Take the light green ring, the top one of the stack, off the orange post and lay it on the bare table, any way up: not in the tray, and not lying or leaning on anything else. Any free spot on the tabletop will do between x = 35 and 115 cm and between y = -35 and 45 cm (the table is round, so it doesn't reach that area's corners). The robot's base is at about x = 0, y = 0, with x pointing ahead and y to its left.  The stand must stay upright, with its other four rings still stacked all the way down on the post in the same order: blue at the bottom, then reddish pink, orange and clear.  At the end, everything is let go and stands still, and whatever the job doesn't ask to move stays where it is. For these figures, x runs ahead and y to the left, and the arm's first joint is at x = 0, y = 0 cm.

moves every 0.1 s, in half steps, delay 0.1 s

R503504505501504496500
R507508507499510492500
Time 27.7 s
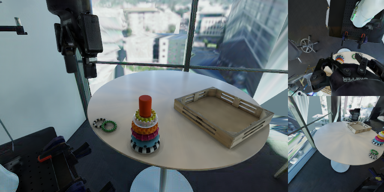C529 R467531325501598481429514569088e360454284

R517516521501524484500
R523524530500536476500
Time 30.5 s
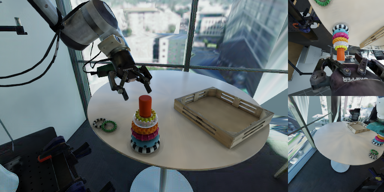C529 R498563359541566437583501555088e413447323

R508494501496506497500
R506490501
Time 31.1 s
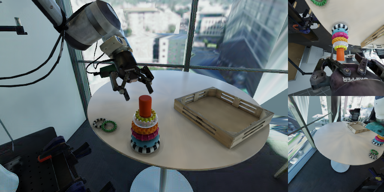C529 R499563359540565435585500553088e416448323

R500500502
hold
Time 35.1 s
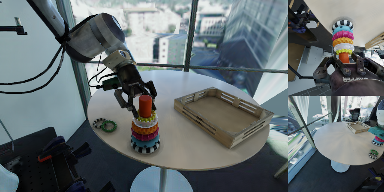C529 R503571349540564435585500553064e420449322

R498488500500500500480
R498474498500500500480
R498444498
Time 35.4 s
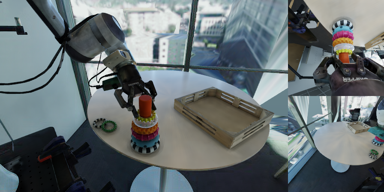C529 R503571349540564435585500553064e419449322

R497418495
R497398495
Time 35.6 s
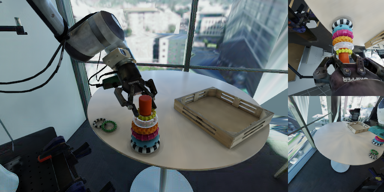C529 R503569349540564435585500552064e417448322

R497386495
R498382502
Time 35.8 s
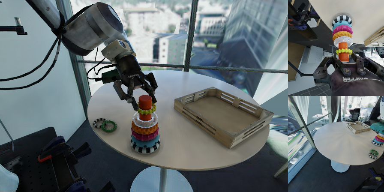C529 R503564349540564435585500552064e413447322

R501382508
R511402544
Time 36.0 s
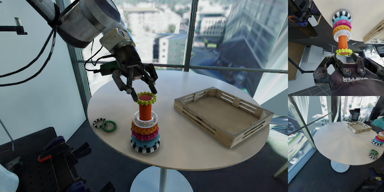C529 R503554349541564435585499552061e404445322

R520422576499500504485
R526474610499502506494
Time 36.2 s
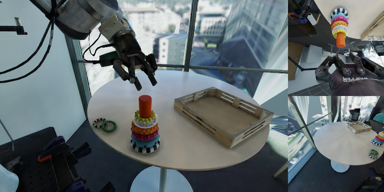C529 R504546352543563436584497554047e400445322

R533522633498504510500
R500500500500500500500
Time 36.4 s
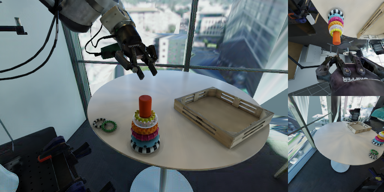C529 R505541360545563436584496555044e403446323

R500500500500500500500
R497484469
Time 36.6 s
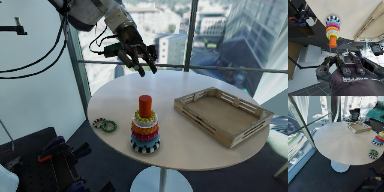C529 R505544366544564437583498555044e410447324

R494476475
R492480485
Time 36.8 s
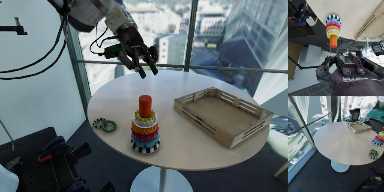C529 R506543364544563436584497555044e409446323

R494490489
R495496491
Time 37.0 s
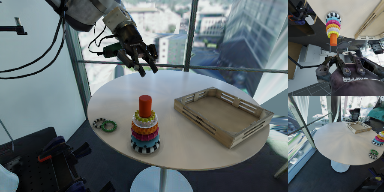C529 R506542363546562436583496555044e407446323

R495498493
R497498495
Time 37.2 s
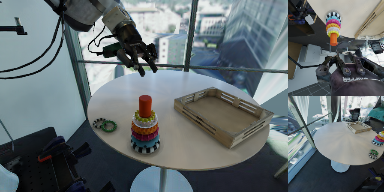C529 R505541363546562436583495555044e406446323

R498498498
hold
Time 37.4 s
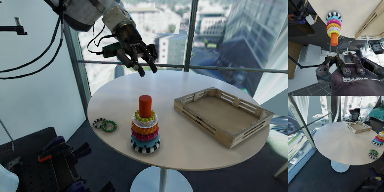C529 R505541362545562436583496555044e405446323

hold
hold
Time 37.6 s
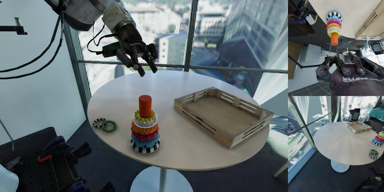C529 R505541362545562436583497555044e405446323

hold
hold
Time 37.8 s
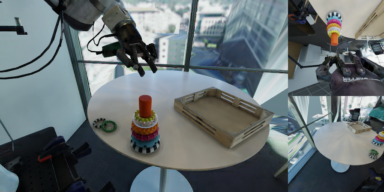C529 R505541362545562436583497555044e405446323

hold
R489508492500500500540
R480514487500500500540
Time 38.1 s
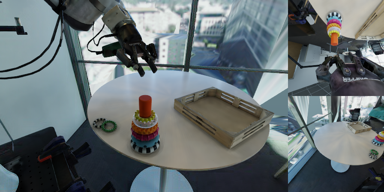C529 R505541362545562436583497555044e405446323

R467544466500502502540
R458566450500502502532
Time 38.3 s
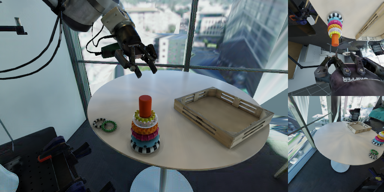C529 R503543361544563436583497555060e404446323

R470592438498504500524
R483606432498504498515
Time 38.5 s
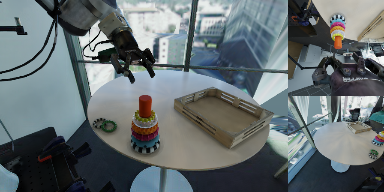C529 R500548358543564436583499555077e403445323

R502600440500504498507
R516594452
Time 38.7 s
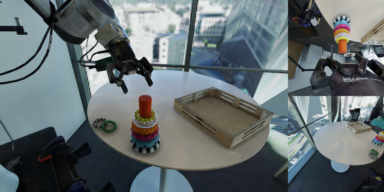C529 R498555353542563435584500555088e403445323

R524578467
R524566480502502498500
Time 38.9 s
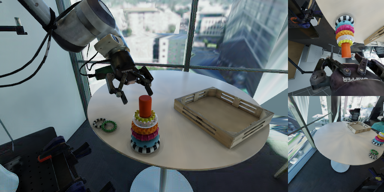C529 R498561349542563435584500554088e406446322

R522550491
R519538497
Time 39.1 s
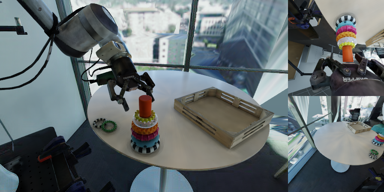C529 R499565346541563435584501554088e409446322

R516526503
R513518504
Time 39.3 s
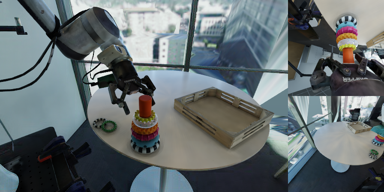C529 R500567346540564434585501553088e411447322

R513512506
R513510506
